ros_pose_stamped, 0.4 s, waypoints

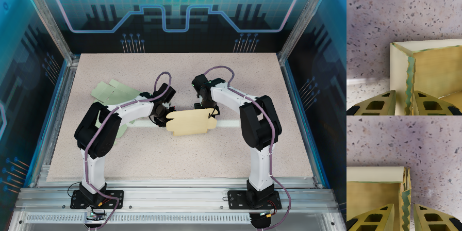R 352 -131 30, 5 1 -100, 12 -99 -1, 18. L 326 12 35, 13 -39 -91, 14 -90 40, 17. Camera -167 7 946, 50 0 -86, 0 -100 0
right_pose: {position: {x: 0.3522, y: -0.1305, z: 0.0298}, orientation: {x: -0.998, y: -0.062, z: -0.028, w: 0.005}}
right_gripper: {position: 0.0180}
left_pose: {position: {x: 0.3258, y: 0.0124, z: 0.0353}, orientation: {x: 0.975, y: 0.084, z: 0.048, w: 0.202}}
left_gripper: {position: 0.0170}

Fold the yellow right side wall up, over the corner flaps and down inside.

right_pose: {position: {x: 0.3583, y: -0.1301, z: 0.0328}, orientation: {x: -0.998, y: -0.062, z: -0.024, w: 0.004}}
left_pose: {position: {x: 0.3258, y: 0.0123, z: 0.0353}, orientation: {x: 0.975, y: 0.084, z: 0.047, w: 0.202}}
